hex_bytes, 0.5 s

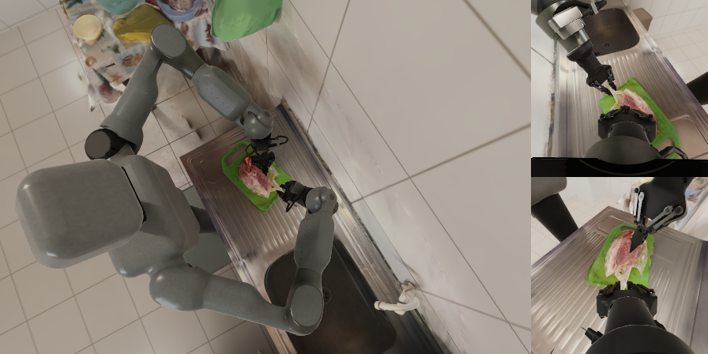R 38 1212 168, -45 86 24, 46 -1 89, 20. L -16 1153 220, 9 89 -45, -98 0 -21, 0. Camera 1365, -1 98 18, 100 1 0

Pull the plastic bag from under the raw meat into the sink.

7F78027FF7FC7FD808FFF8BB77AA387937AD8FFFFF
